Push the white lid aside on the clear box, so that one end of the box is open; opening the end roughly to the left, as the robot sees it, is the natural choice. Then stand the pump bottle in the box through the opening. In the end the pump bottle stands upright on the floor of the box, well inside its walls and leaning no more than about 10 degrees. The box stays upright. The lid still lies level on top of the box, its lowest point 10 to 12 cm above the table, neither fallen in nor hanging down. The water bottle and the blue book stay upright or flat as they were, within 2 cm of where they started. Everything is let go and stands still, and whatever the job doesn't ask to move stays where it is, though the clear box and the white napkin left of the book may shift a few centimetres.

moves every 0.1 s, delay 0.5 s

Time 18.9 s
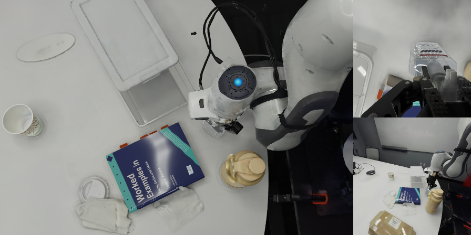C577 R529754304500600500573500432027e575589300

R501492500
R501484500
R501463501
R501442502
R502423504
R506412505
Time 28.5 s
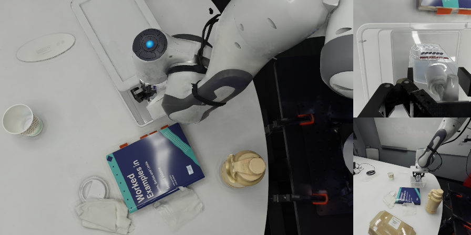C577 R488755326500600500412500453073e563604307

R501496500
R502498499
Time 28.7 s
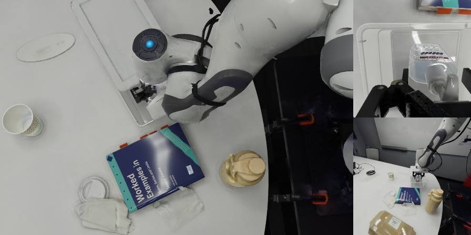C577 R488755326500600500412500453075e563604307

R502499499
R502500499
R501493499
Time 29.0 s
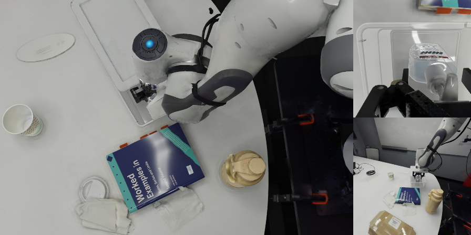C577 R487754326500600500412500453075e563603307

R501486500
R500467500499500500506
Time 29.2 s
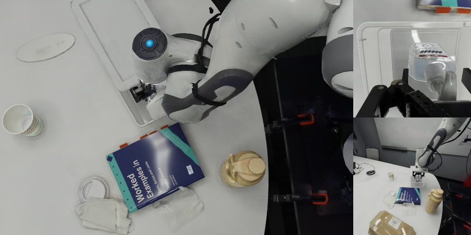C577 R487754326500600500412500453075e563603307

R501450499499500499506
R502437498499500499510
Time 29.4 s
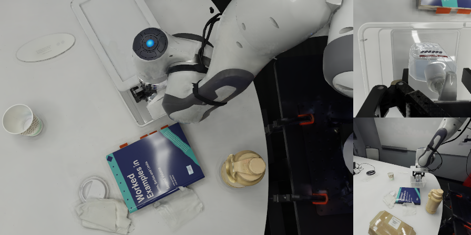C577 R488754326500600500412500453075e564603306

R503430497499499499505
R505441496498499499506
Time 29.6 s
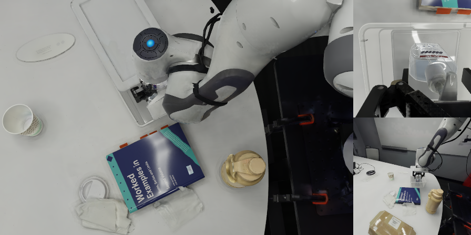C577 R487752326499600501412500453076e564602306

R506456495
R506476495
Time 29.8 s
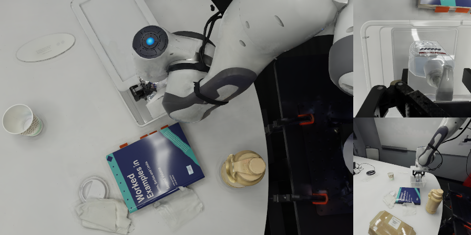C577 R487748327499600501411500453081e566599305

R505492496
R503500496
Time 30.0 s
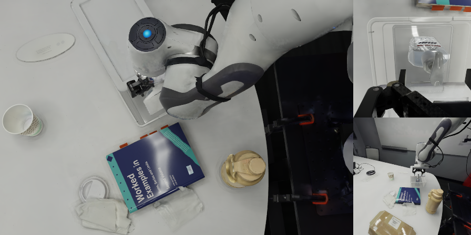C577 R486738327499600502411500454086e570594304

R501503496
R499502497
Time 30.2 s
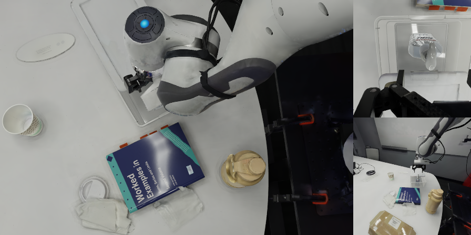C577 R487728327499600502411500454088e575589301

R498501497
R498501498
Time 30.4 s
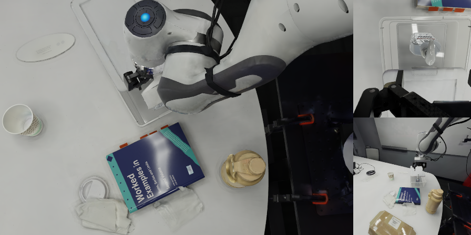C577 R488726327500600502411500454088e576588301

R498501499
R497501500
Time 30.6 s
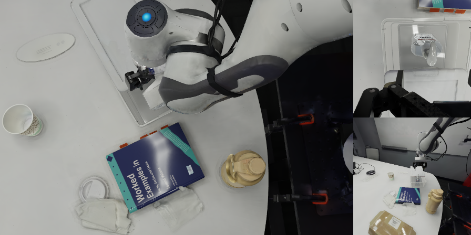C577 R488727326500600502411501454088e577587301

R497501500
R497501501
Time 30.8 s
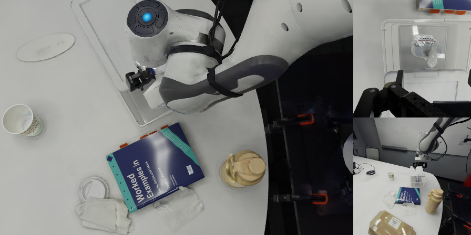C577 R488727326500600501411500454088e577587301

R497501501
R497501501
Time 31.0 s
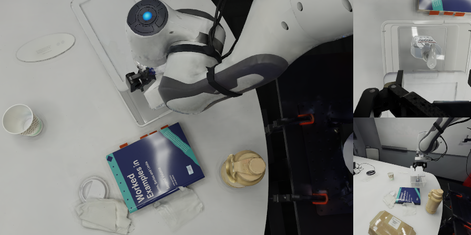C577 R489727326500600500412500453088e577587301

R498502501
R498502500
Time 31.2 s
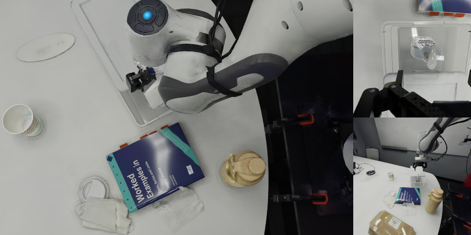C577 R489727326500600500412500453088e577587301

R499502500
hold
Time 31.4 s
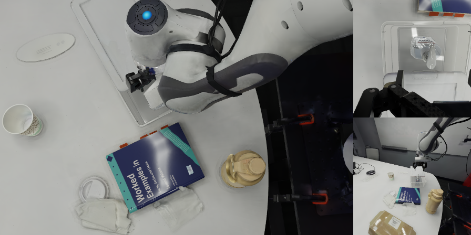C577 R488726326500600500412500453088e577587301

hold
hold
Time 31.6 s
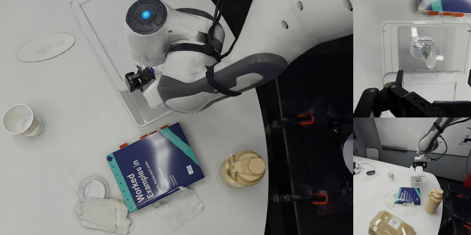C577 R488727326500600500412500453088e577588301

hold
hold
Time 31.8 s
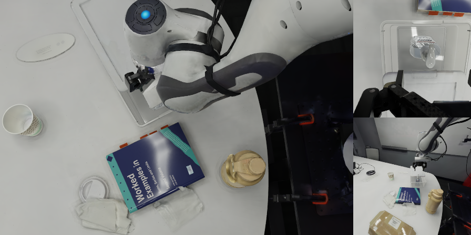C577 R488727326500600500412500453088e577588301

hold
hold
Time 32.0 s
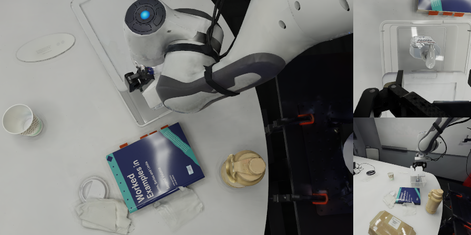C577 R488727326500600499412500453088e576588302

hold
hold
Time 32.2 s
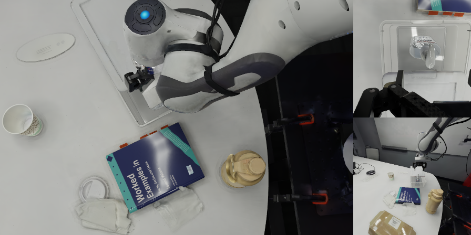C577 R488727326500600499412500453088e576588302

hold
hold
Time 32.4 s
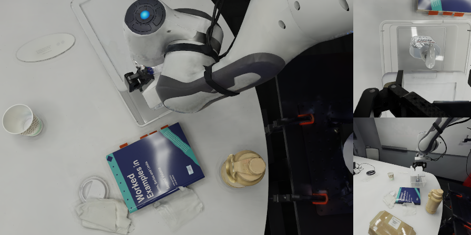C577 R488727326500600499412500453088e576588302

hold
hold
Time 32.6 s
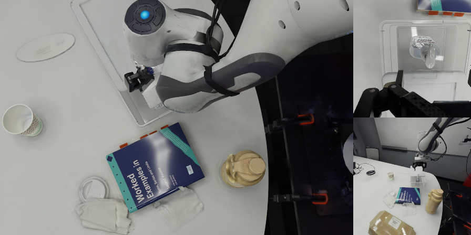C577 R488727326500600499412500453088e576588302

hold
hold
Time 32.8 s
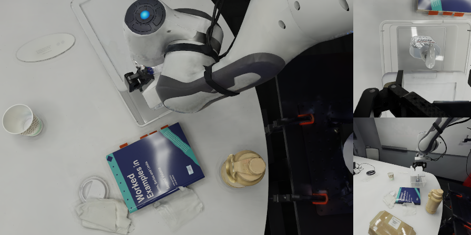C577 R488727326500600499412500453088e576588302

done
